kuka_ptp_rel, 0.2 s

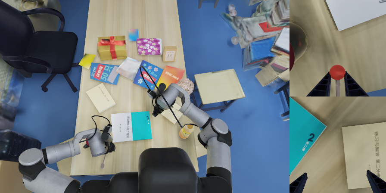R joints -70 -31 48 -74 -61 87 -84, 469 -75 150, 16 14 -98, 70 -72 0, 89. L joints -52 81 -72 -130 61 65 35, 251 252 100, 9 -3 -100, -27 -96 1, 21. Camera 63 29 1275, 40 -1 -92, -4 -100 -1

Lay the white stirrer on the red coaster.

R: GRIP(88.1)
L: PTP_REL {A1 -0.64, A2 4.12, A3 1.25, A4 1.80, A5 3.87, A6 -2.65, A7 5.39}
L: GRIP(0.0)
